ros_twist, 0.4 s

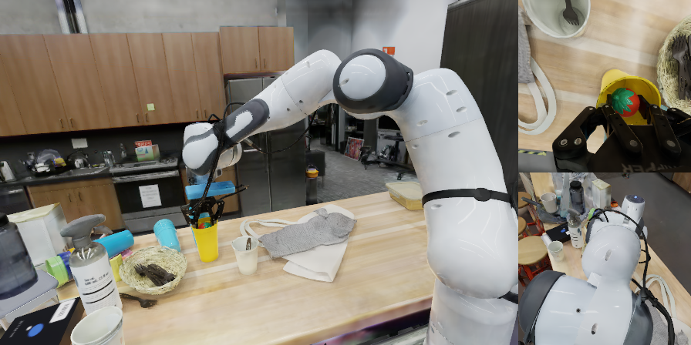R 451 -482 102, 8 3 -100, 98 15 8, 46. Camera 444 220 470, -26 -93 -27, -95 29 -8

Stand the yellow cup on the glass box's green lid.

twist: {linear: {x: -0.087, y: -0.015, z: -0.005}, angular: {x: 0.13, y: -0.87, z: 0.00}}
gripper: {position: 0.005}
